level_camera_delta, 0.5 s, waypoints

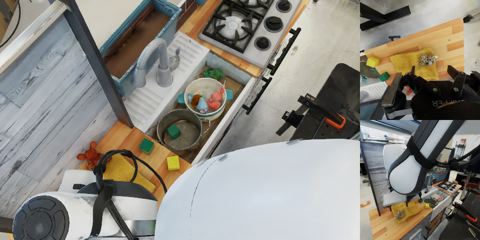R -180 738 43, -5 100 6, -78 0 -63, 90. Camera 948, 0 93 36, 100 0 0

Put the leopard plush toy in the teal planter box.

R493572506500502502500
